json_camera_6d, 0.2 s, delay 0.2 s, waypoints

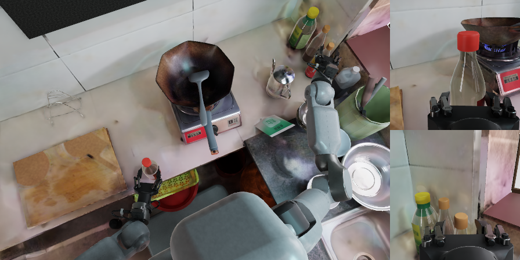R 592 -360 1266, 38 -74 56, 92 37 -13, 59. L -179 152 1164, 6 -75 66, 100 6 -2, 64. Camera 1312, 0 -33 -94
{"right": {"position": [0.592, -0.360, 1.266], "rotation": [0.113, -0.561, -0.820, 0.919, 0.373, -0.129], "gripper": 0.059}, "left": {"position": [-0.179, 0.152, 1.164], "rotation": [0.026, -0.659, -0.752, 0.998, 0.064, -0.022], "gripper": 0.064}}

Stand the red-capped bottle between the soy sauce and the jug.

{"right": {"position": [0.598, -0.371, 1.270], "rotation": [0.110, -0.560, -0.821, 0.918, 0.374, -0.132], "gripper": 0.055}, "left": {"position": [-0.179, 0.152, 1.165], "rotation": [0.025, -0.658, -0.753, 0.998, 0.064, -0.022], "gripper": 0.023}}
